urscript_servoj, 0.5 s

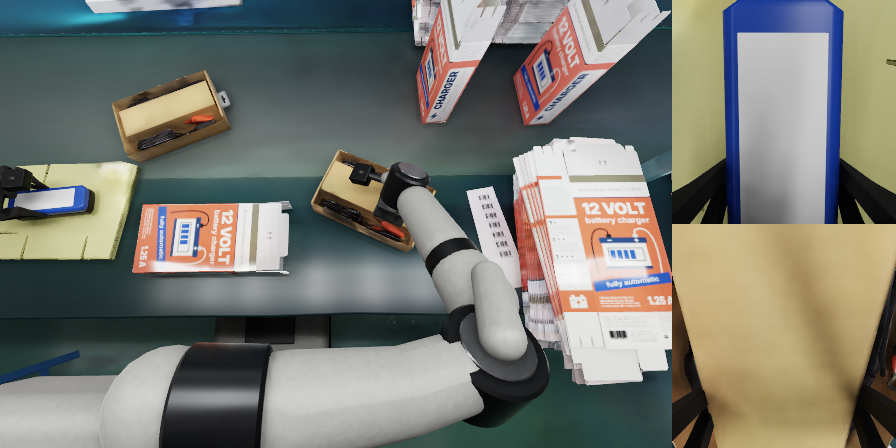R joints -45 77 -62 -100 9 33 -49, 374 -412 75, 2 -1 -100, 90 -43 2, 79. L joints -31 77 -43 -81 10 -14 -63, 389 422 73, 4 -35 -93, -99 -11 0, 64. Camera 130 -278 788, 26 0 -96, -1 -100 -1
servoj([-0.7860, 1.3476, -1.0850, -1.7467, 0.1602, 0.5738, -0.8628]) # right
rq_move(30) # right
servoj([-0.5380, 1.3467, -0.7549, -1.4156, 0.1666, -0.2527, -1.0940]) # left
rq_move(74) # left

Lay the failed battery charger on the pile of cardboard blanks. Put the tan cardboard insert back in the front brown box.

servoj([-0.7633, 1.3258, -1.0777, -1.7216, 0.1480, 0.5594, -0.8429]) # right
rq_move(58) # right
servoj([-0.5238, 1.3310, -0.7509, -1.3972, 0.1563, -0.2594, -1.0907]) # left
rq_move(107) # left
